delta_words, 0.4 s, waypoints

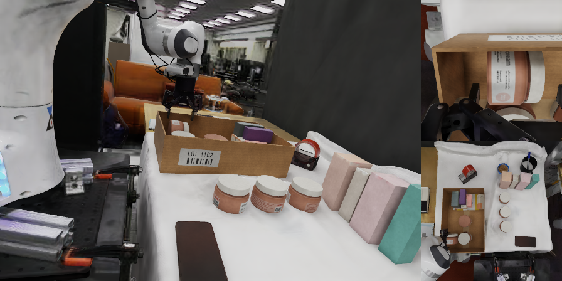R -78 237 927, 1 100 -1, 97 0 26, 89. Camera 347, 6 31 95, 98 -19 0

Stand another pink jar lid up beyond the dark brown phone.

R down 34 away 1 ccw 1
